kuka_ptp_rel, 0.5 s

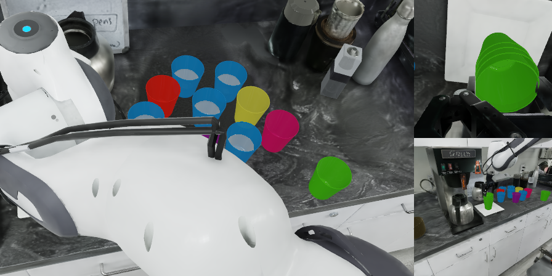R joints 15 20 6 -106 -6 136 14, 636 228 135, 17 3 -99, -14 99 0, 73. Camera 178 164 854, 49 -26 -83, -24 -96 15

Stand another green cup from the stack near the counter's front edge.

PTP_REL {A1 -0.25, A2 -2.74, A3 0.45, A4 5.27, A5 0.76, A6 -8.02, A7 -0.75}
GRIP(33.7)
